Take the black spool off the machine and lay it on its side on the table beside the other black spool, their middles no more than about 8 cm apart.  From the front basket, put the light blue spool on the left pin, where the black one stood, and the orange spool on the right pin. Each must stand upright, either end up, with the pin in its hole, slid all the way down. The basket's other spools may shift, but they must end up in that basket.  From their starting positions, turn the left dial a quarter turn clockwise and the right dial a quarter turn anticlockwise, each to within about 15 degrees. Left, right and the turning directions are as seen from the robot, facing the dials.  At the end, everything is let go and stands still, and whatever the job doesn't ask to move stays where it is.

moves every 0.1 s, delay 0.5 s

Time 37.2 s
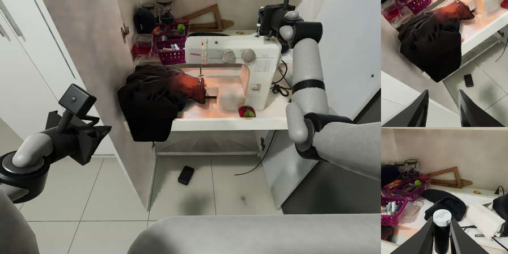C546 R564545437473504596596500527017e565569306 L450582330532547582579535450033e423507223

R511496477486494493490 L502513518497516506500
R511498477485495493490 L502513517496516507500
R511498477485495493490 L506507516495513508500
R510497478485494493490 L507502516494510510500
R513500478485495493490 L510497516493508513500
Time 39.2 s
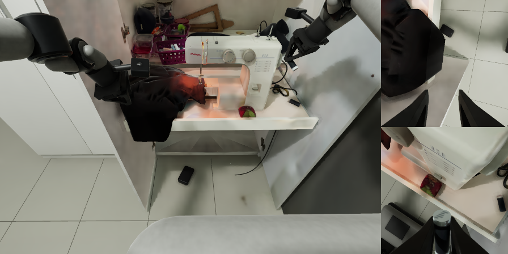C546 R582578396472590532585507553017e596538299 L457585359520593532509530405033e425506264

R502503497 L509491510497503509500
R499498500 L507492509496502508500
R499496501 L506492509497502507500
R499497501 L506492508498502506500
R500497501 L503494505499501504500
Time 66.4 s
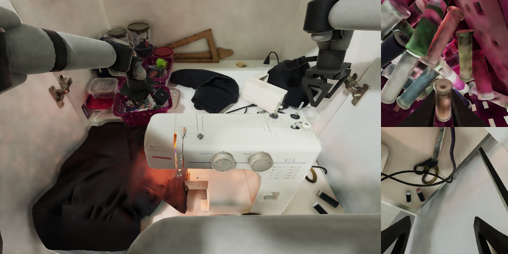C546 R593586353513596475582504557070e586510290 L452608379482597517458508410017e441518292

L531463485498500487490
L539464481497500484490
L538471479497500485490
L534475481497499486490
L531477482498499487490
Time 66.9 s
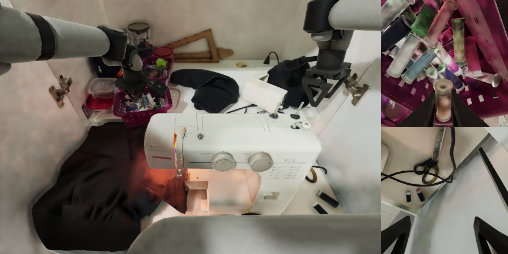C546 R593586353513596475582504557070e586510290 L454598377485598515460508409017e439513289

L531476483498499487490
L533476483498500487490
L531476484498500487490
L531477482497499487490
L531476481497499487490
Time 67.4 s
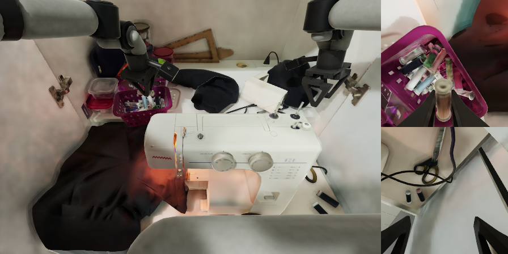C546 R593586353513596475582504557070e586510290 L469586367507599508464511407017e435507282

L532476482498500488490
L532475483498499487490
L533475482498499486490
L531476483499499487490
L532477484499499487490
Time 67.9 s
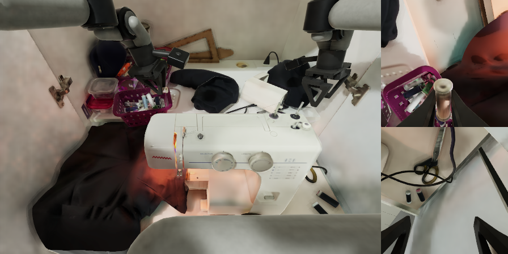C546 R593586353513596475582504557070e586510290 L482578357528596502469511406017e432504277

L534477484498498487490
L532479485498498488490
L534480486498498487490
L536480487498498486490
L535482487499499487490
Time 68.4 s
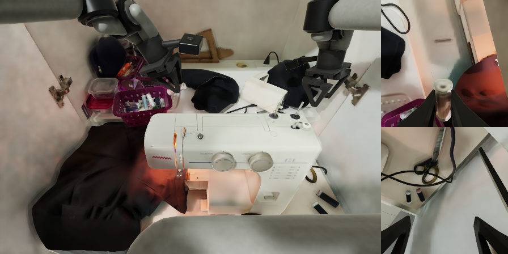C546 R593586353513596475582504557070e586510290 L495570348547588498474512404017e430502273

L534484487498498487490
L536483486497497486490
L534483487498498487490
L534483486498498487490
L536482485497498486490
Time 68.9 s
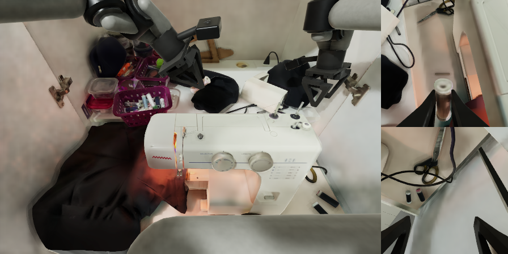C546 R593586353513596475582504557070e586510290 L511562341564577496480512403016e429502271

L535482485497499487490
L536482485498499486490
L537481485498498485490
L535482484497499487490
L535482485497498487490
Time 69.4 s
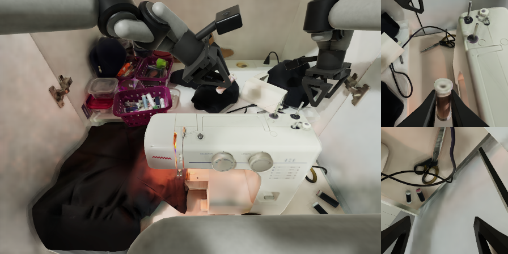C546 R593586353513596475582504557070e586510290 L525557336579562497489509401016e429504273

L537480484498498486490
L534482483497499487490
L531484485497499487490
L528484487498498488490
L525486487498499490490
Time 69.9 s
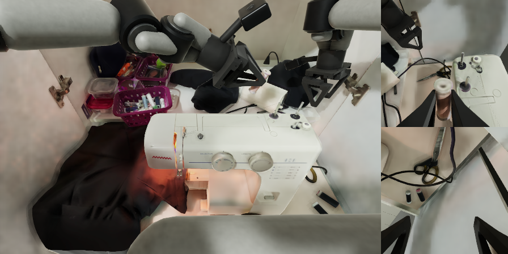C546 R593586353513596475582504557070e586510290 L540552331590544499496506400016e430508277

L519488489498500492490
L515491491498500493490
L514493492498499494490
L513494492498500495490
L508497494499501497490
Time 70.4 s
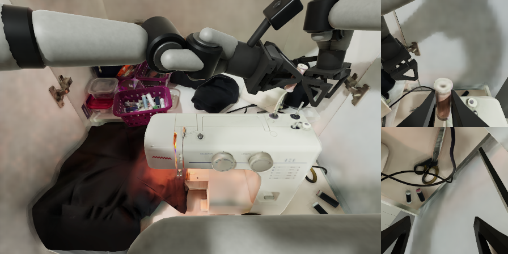C546 R593586353513596475582504557070e586510290 L554547325596526501500504400016e432512283

L504499498
L502499500
L502499500
L501499502
L501500502
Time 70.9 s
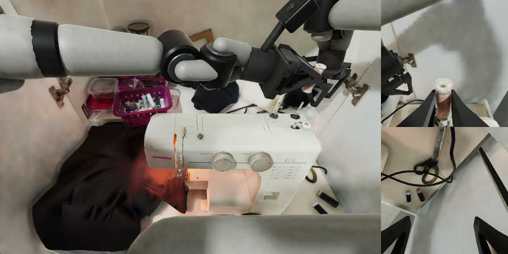C546 R593586353513596475582504557070e586510290 L559546323598520500500501400016e434516286

L501499502
L501497502
L501496501
L501495501
L501496501
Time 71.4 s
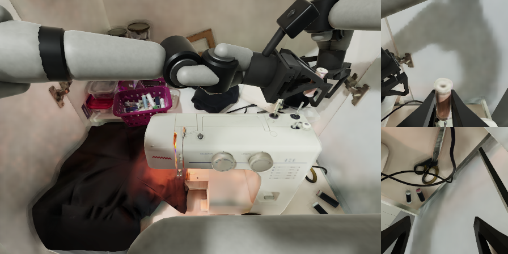C546 R593586353513596475582504557070e586510290 L559548322598519499499501400016e434517287

L501496500
L501496500
L501497500
L501498499
L501498499
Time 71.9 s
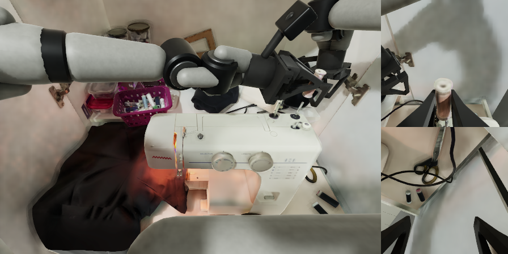C546 R593586353513596475582504557070e586510290 L559548323598519500500501400016e434517287

hold
L498499498500500498490
L496499496500500497490
L496500495
L498504496
L499505498
L499506498
L499505499
L500503500
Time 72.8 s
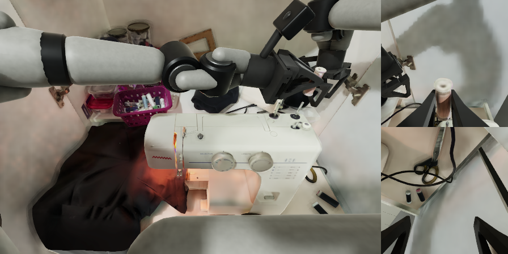C546 R593586353513596475582504557070e586510290 L558548322599516501500502400016e433518287

hold
hold
hold
hold
hold
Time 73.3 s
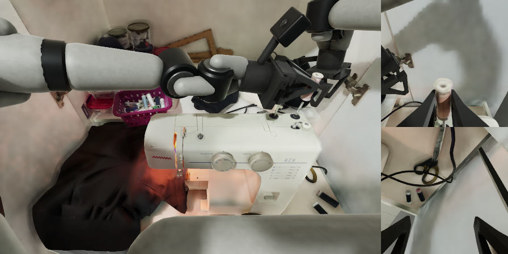C546 R593586353513596475582504557070e586510290 L558550322599516500500502400016e433519287

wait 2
L499501500
L499503500
L499504501
L499504501
L500504501
L500505500
L500505501
L500506501
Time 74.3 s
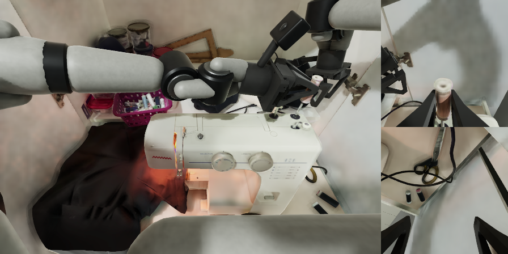C546 R593586353513596475582504557070e586510290 L558551321599516500500501400016e433520287

L500506500
L500506500
L500506501
L500506501
L499506500
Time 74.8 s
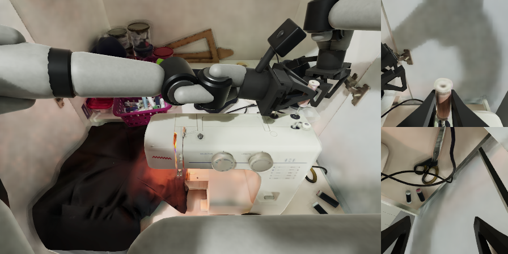C546 R593586353513596475582504557070e586510290 L558554322599516500500502400016e433521288

L500505500
L500505501
L500506500
L500506500
L500506500
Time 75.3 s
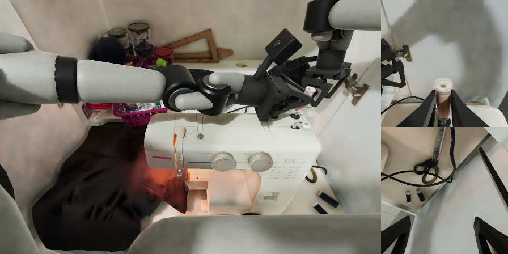C546 R593586353513596475582504557070e586510290 L558558321599516500500502400016e434523289

L500505501
L500504501
L500504500
L500503500
L499503500
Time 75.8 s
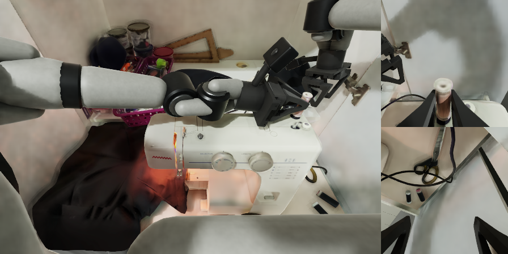C546 R593586353513596475582504557070e586510290 L558561321599516500500502400016e434525289

L500500500
hold
hold
hold
L500500500500500500514
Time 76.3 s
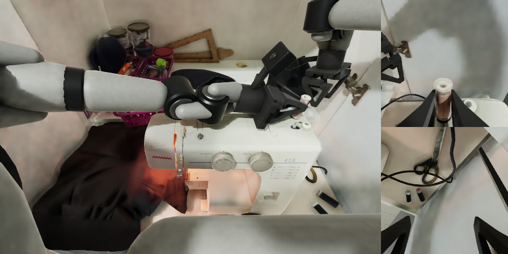C546 R593586353513596475582504557070e586510290 L558562322599515500500502400016e434526290

L500500500500500500512
L500500500500500500510
hold
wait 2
L497492500
L494484500
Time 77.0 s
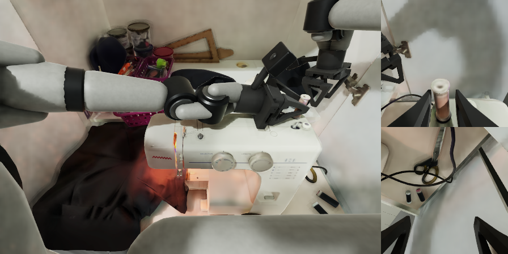C546 R593586353513596475582504557070e586510290 L558562321599515500500502400027e434526289

L492473500
L493463497
L494470499
L495483501499500500500
L493495512493499502500
L490498521490499502500
L488503531490497503500
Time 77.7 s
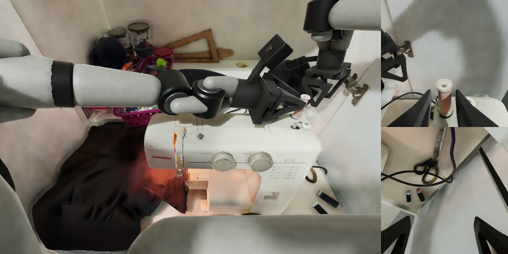C546 R593586353513596475582504557070e586510290 L555556322599516501501501400027e432523287

L489510531489497504500
L492510528490498503500
L493510528490498502500
L493511528489498503500
L493510528489497503500
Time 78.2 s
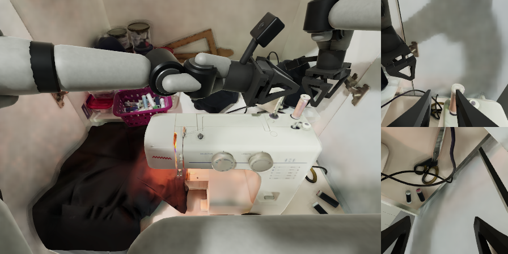C546 R593586353513596475582504557070e586510290 L550555331598520502504490401027e431520285

L494509528489497502500
L493510528489498502500
L493511527489498502500
L494510527489498502500
L495510528489498503500
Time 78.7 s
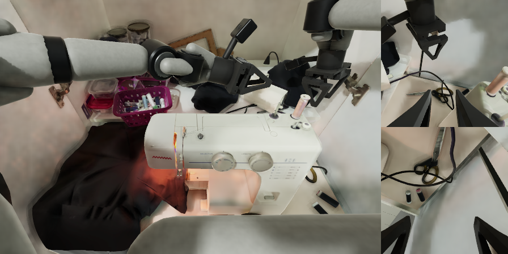C546 R593586353513596475582504557070e586510290 L545563346596529503511472405027e435522290

L495509528489498502500
L496508527489498502500
L496510527489498502500
L497509527490498502500
L494511526490497503500
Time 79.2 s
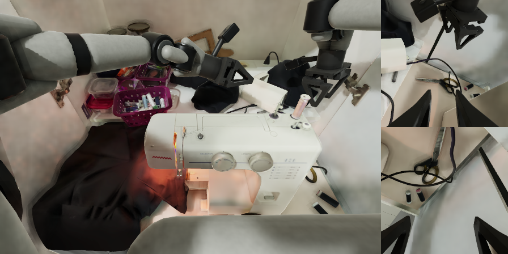C546 R593586353513596475582504557070e586510290 L539572362593537502519456413027e442525296

L492511526490497504500
L494509522492497503500
L488507514493495504492
L480507510493492506492
L483502508496494505495
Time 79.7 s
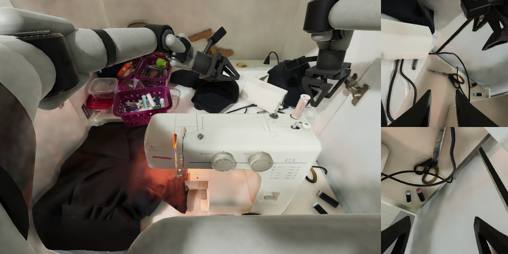C546 R593586353513596475582504557070e586510290 L534579377590543500528441424027e454528302

L478499505498493506500
L472498500498490508500
L474497499499492506500
L471499499499491506500
L469500498498490508500
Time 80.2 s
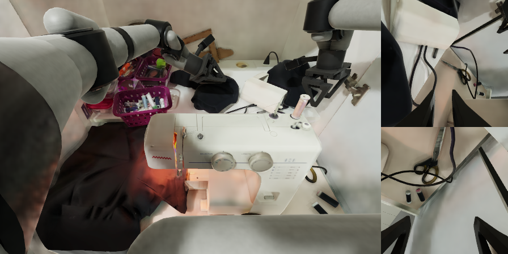C546 R593586353513596475582504557070e586510290 L525587384585552502542434437019e462528305

L476498497498492506500
L474497499498491506500
L472500497497490508500
L477499497498493506500
L475499498499492506500
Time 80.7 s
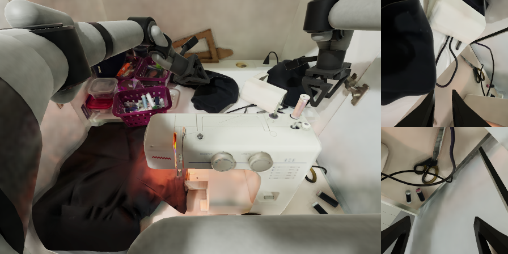C546 R593586353513596475582504557070e586510290 L511589384576564514561440448019e454525302

L471500497498490508500
L477499497498492506500
L475498498498492506500
L472500497498490507500
L478500497498492506500
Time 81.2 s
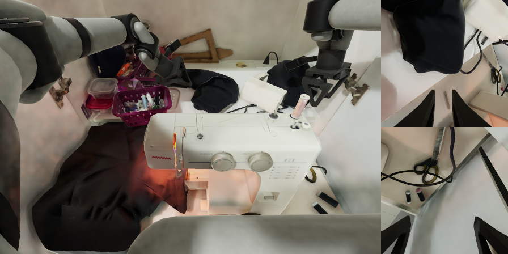C546 R593586353513596475582504557070e586510290 L497591384563574523576447462019e448523299

L476499498498492506500
L472499499498490507500
L475499499498491506500
L473500498498491507500
L470501499498490508500
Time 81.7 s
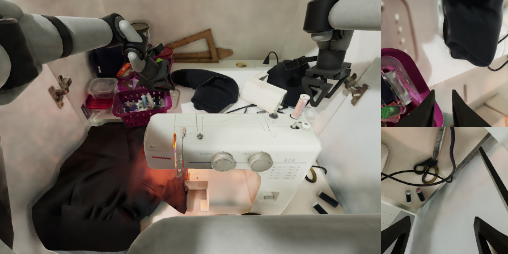C546 R593586353513596475582504557070e586510290 L481594382547584528588458479019e444521296

L474499500499491506500
L477501501499492505500
L481502502500493504500
L484503502500494503500
L490502501499495502500e507495501
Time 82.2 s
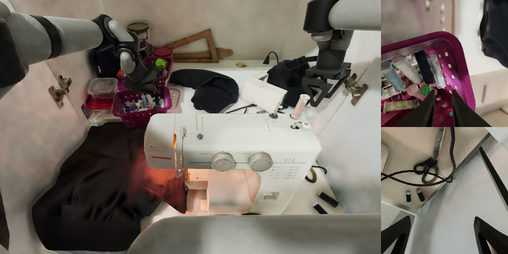C546 R593586353513596475582504557070e586510290 L468596381530591530595470494019e442520294

L493504502500496501500e509496503
L501503504501498500500
L505499507
L502500505501499500500
L501502505
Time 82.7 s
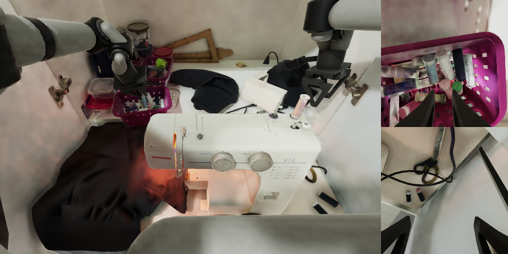C546 R593586353513596475582504557070e586510290 L457599380518594530598479506019e442520294

L503504505
L503503504
L503500504
L502497504
L502496504
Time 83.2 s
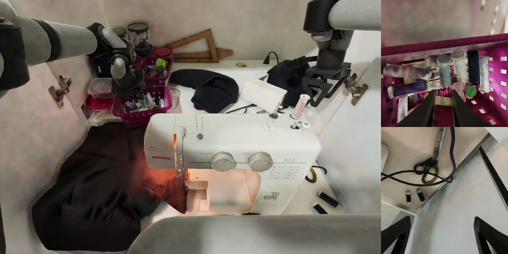C546 R593586353513596475582504557070e586510290 L456602381516594530598481508019e444520295

L502496503
L502496503
L502497502
L502498501
L501498501
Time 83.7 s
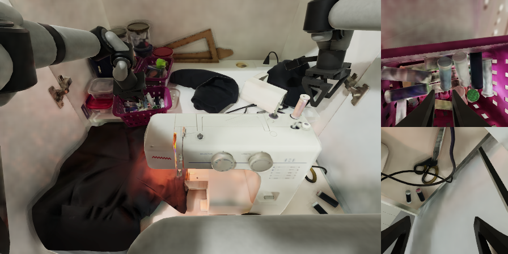C546 R593586353513596475582504557070e586510290 L456604381515594530598482508019e445521296

L501498500
hold
hold
hold
L500502500
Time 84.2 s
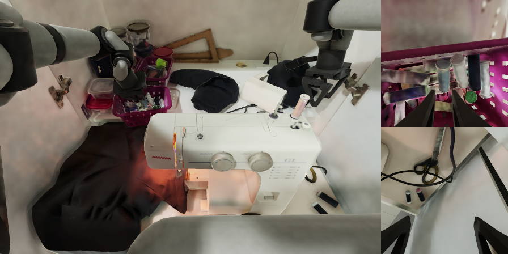C546 R593586353513596475582504557070e586510290 L457603382516594531598480508019e445521296

L500506501
L500507501
L501507502
L500506503
L500505504
L501506503
L501506503
L501506503
L500506503
L500506503
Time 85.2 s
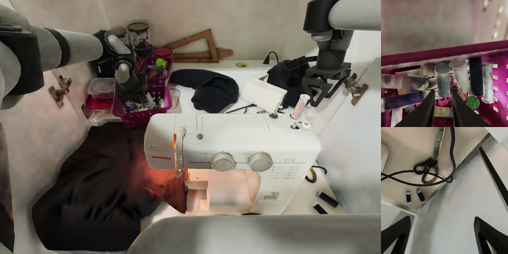C546 R593586353513596475582504557070e586510290 L457607383516594531598481508019e446523297

L500505502
L501505502
L500502502
hold
hold
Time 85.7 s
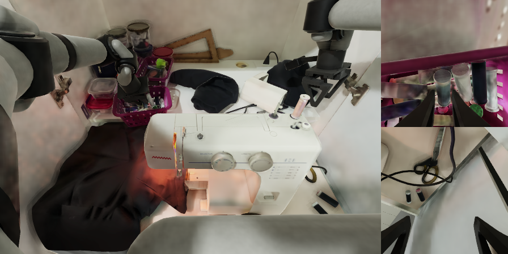C546 R593586353513596475582504557070e586510290 L458610384516594531598481508019e447525298

hold
hold
hold
hold
hold
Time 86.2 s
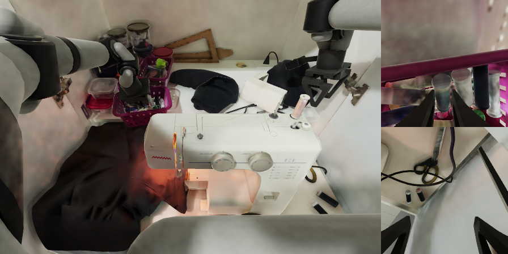C546 R593586353513596475582504557070e586510290 L458611384516594531598480508019e448526299

L500500500500500500481
L500500500500500500481
L499500499500500500485
L500499499500500500485
L500499499500500500485
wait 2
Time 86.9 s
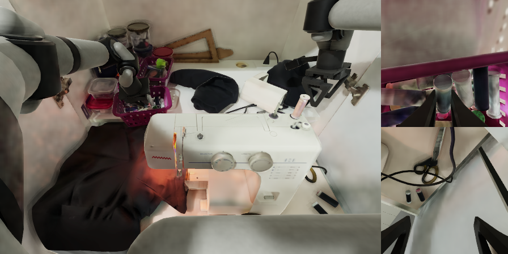C546 R593586353513596475582504557070e586510290 L458611385516594531598480508015e448526299

hold
hold
L502499500
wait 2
L500496500
L500494500
L499488499
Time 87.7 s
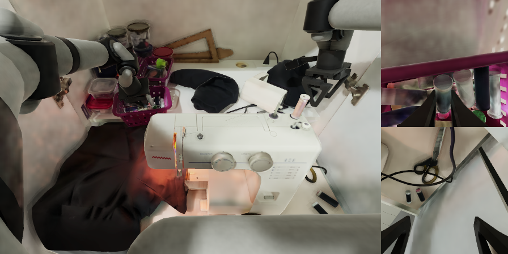C546 R593586353513596475582504557070e586510290 L458611385516594531598480508015e448526299

L497480499
L495478499
L495482499
L502478496501503500490
L509471494503505499490
L517466492506509497490
L520467489509511496490
L523472486510513495490
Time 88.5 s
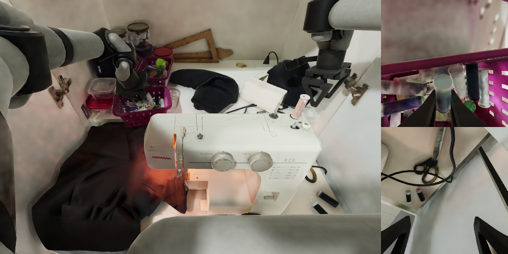C546 R593586353513596475582504557070e586510290 L457604385517593532598480509015e446522296

L524473486510514496490
L524473486510514496490
L526472486511514496490
L525473486511514496490
L526474485510514496490
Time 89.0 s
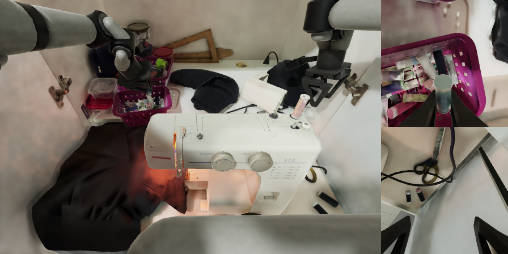C546 R593586353513596475582504557070e586510290 L468590379529588538596473489015e440513289

L526474485510514496490
L527474485511515496490
L527475485511514496490
L527476485510514496490
L527475484510515496490
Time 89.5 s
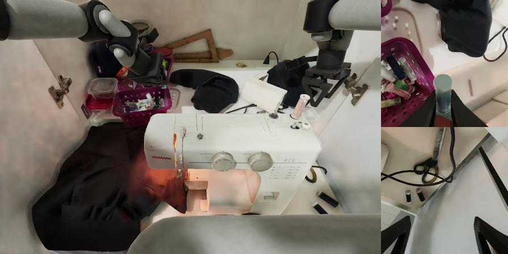C546 R593586353513596475582504557070e586510290 L483577372547577543587469460015e434505279

L527475485511515496490
L528475484511514496490
L529477482510514496490
L528481480509514496490
L526485478508513496490
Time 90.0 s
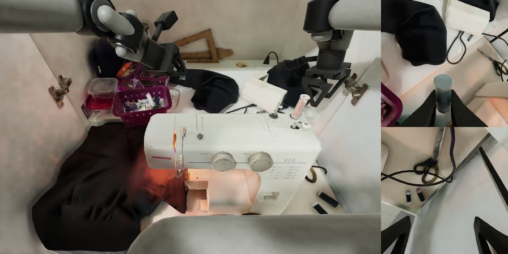C546 R593586353513596475582504557070e586510290 L499565363565564541570471434015e432501272

L520489482506510497490
L519493480506509497490
L521494477507510497490
L522496475506511497490
L522494477506511497490
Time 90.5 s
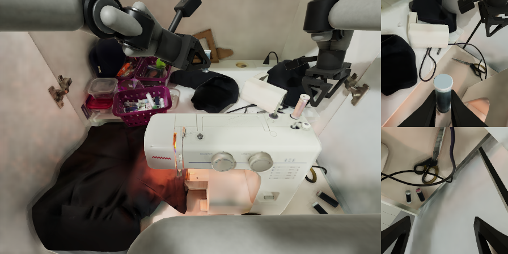C546 R593586353513596475582504557070e586510290 L514555354579551533549478416015e430500269

L523495476506511497490
L523496476505510497490
L523496475505510497490
L525496473506512497490
L524497475506511497490
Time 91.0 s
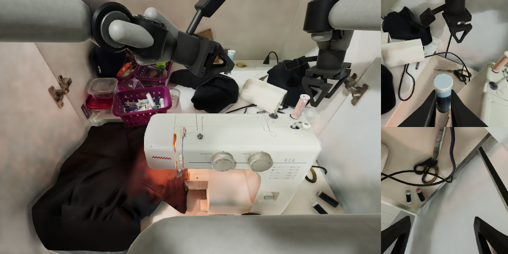C546 R593586353513596475582504557070e586510290 L525551343587542524533486407015e430500267

L522498477505510498490
L519500479504509498490
L516500482504508498490e501505509
L512501487503506499490
L510501491502504499490
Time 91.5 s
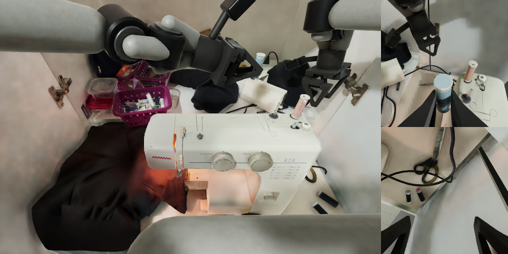C546 R593586353513596475582504557070e586510290 L537547331593534512515494401015e430500269

L509500492503504499490
L508501492503504499490
L505503497
L502506501
L500505503
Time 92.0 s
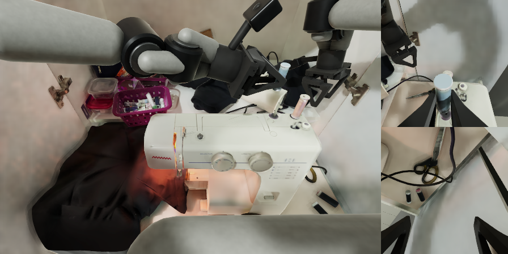C546 R593586353513596475582504557070e586510290 L544548323595531503504498400015e431502272

L499505503
L499505505
L498506505
L498506505
L498505504
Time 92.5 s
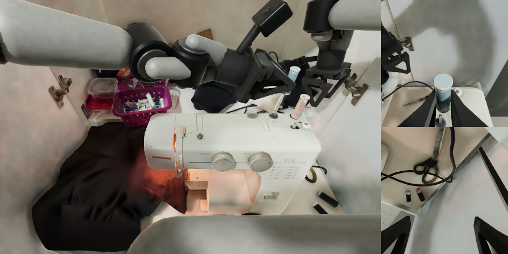C546 R593586353513596475582504557070e586510290 L547549320596529499499500400015e432503274

L498503504
L498502504
L498502504
L498502504
L498502503
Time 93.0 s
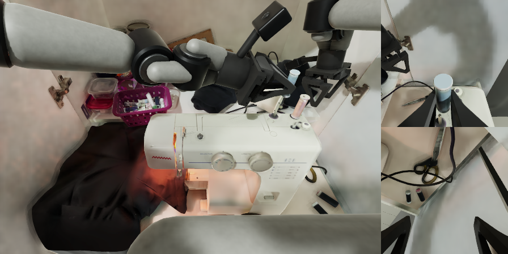C546 R593586353513596475582504557070e586510290 L547550321596529499499500400015e432504275

L499501502
hold
hold
hold
hold
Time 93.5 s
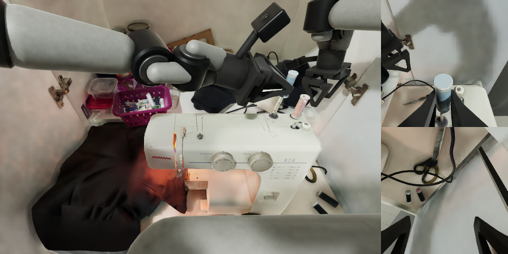C546 R593586353513596475582504557070e586510290 L546551321596530500500501400015e432504275

L500500501
L500501501
L500504500
L500506500
L500506500
L500504500
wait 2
